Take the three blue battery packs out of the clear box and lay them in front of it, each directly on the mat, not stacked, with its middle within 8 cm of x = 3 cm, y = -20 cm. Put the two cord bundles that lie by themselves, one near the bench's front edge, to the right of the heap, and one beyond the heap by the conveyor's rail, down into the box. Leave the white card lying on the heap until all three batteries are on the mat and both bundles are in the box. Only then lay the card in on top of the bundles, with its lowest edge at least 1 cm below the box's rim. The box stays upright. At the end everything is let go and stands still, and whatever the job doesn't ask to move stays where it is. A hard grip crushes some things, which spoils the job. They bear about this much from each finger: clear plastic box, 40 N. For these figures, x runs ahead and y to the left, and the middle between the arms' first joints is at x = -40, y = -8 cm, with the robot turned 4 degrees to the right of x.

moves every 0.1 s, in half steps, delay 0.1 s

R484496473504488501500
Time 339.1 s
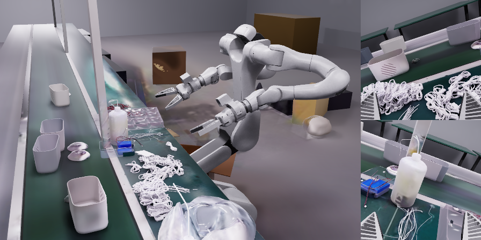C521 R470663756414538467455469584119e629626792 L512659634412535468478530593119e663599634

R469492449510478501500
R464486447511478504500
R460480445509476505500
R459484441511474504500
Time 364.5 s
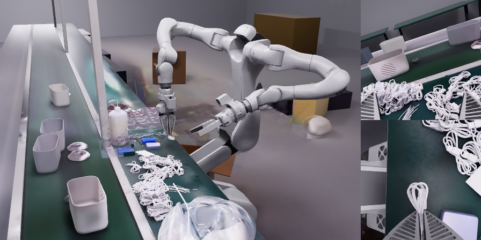C521 R483692706505599487406500466005e480575788 L512659634412535468478530593119e663599634

hold
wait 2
R472490494499510504496
R443480488497520508496
R431474486497524508496
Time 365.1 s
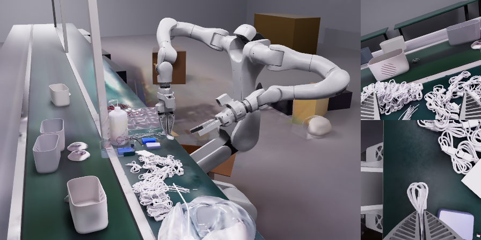C521 R480690705503599486405498469005e480574788 L512659634412535468478530593119e663599634

R452482492501516504496
R451482489500516506496
R440476485497520508496
R431476486497524508496
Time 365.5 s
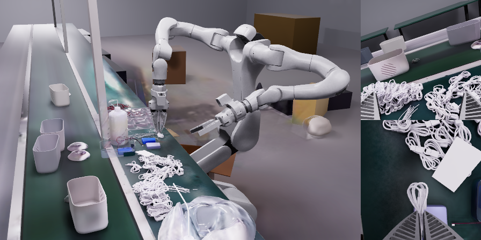C521 R468686702496599485402493482005e480574786 L512659634412535468478530593119e663599634

R452484492499518504496
R453484490499516504496
R441480487498520506496
R431478486497524508496e502484477
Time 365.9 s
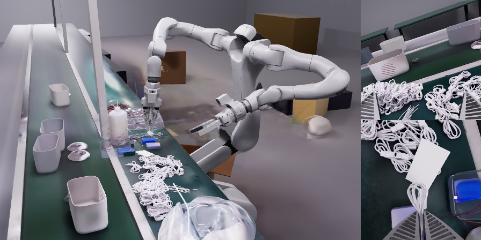C521 R457682700490598485401489496005e480573784 L512659634412535468478530593119e663599634

R453486490498516506496e502480482
R445480483497516508496
R435480481497520508496
R428480483497524509496
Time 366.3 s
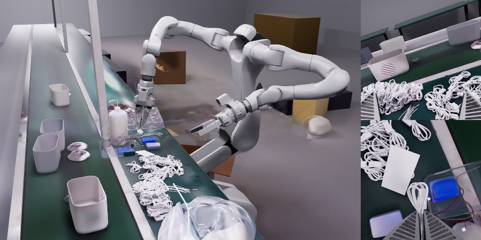C521 R445679697483598485402485509005e480572779 L512659634412535468478530593119e663599634

R453488490498516506496
R453496490499516504496
R437498486498520506496e503500463
R429498483497524508496e505504457
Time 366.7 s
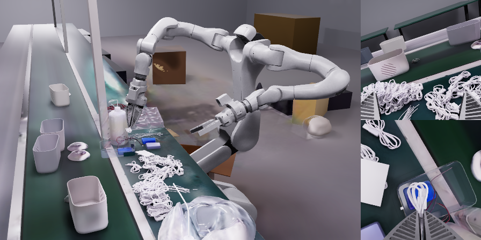C521 R434677695477597487404481522005e480573774 L512659634412535468478530593119e663599634

R447492483497516508496
R453512483498516506496
R444532484495520507496
R438540484495524507496
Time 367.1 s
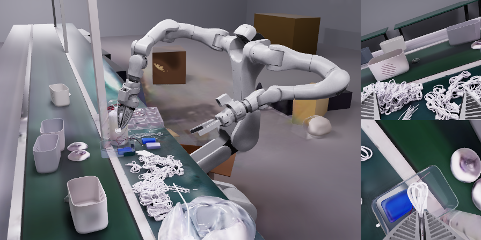C521 R422677693471595489409476535005e481576766 L512659634412535468478530593119e663599634

R460528488499516504496
R476540489499510504496
R477560492499508504496
R475570493497510501496
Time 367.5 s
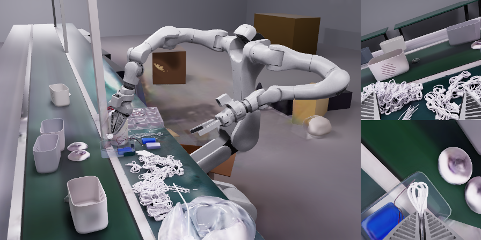C521 R413685690466594491415473545005e482583759 L512659634412535468478530593119e663599634

R480550495499506502496
R488544498
R492542497
R494538500
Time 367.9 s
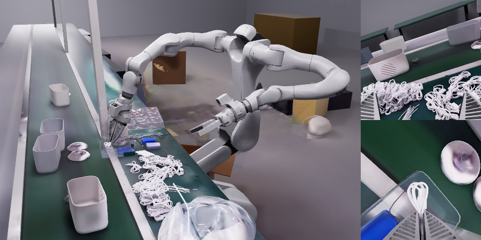C521 R411695690466594492416473548005e484591755 L512659634412535468478530593119e663599634

R494530500
R492524499
R492520499
R494516500
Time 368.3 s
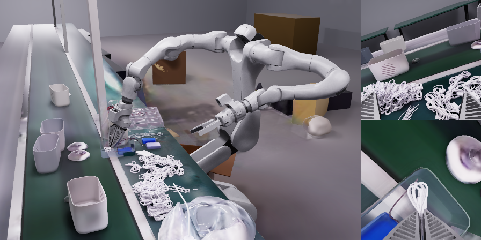C521 R410701690466594492416473548005e485595754 L512659634412535468478530593119e663599634

R494512500
R491510501
R491510501
R494510500
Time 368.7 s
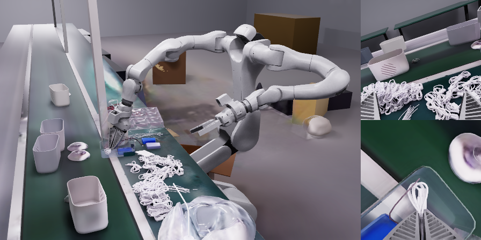C521 R410704689466594492416473548005e486597753 L512659634412535468478530593119e663599634

R494510500
R494506500
R494502500
R493498502
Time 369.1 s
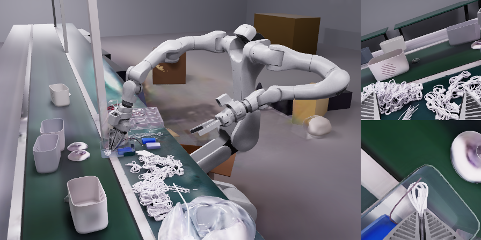C521 R410705689466594492416473548005e486599752 L512659634412535468478530593119e663599634

R491498501
R492498499
R494498500
hold
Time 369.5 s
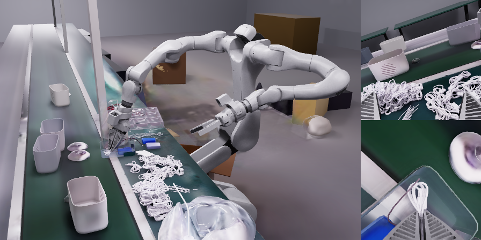C521 R410705689465593492416473548005e486599752 L512659634412535468478530593119e663599634

hold
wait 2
R500498500500500500518
R500496500500500500518
R506470500505490498514
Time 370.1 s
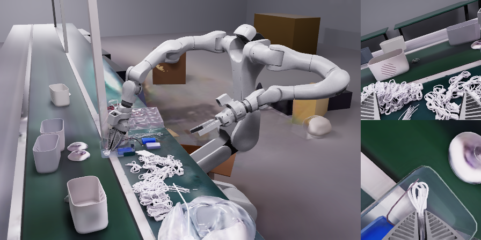C521 R409705690465593492416473548014e486598752 L512659634412535468478530593119e663599634

R511442500508480496500
R511438498513472494515
R510448501515468493515
R516456491517466495529
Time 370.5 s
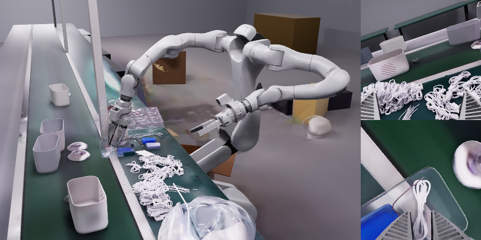C521 R412698690471595494409474532031e486591752 L512659634412535468478530593119e663599634

R520460486515466495523
R526470482513468494533
R521480482510472495524
R521486484510478497512
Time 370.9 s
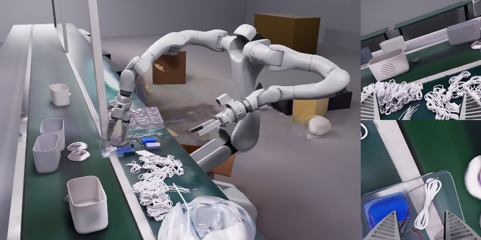C521 R417692690477597498403477507071e487586748 L512659634412535468478530593119e663599634

R510490489504488499500
R507492492503490499540
R508496494505488498540
R511496493505488498524e504508495
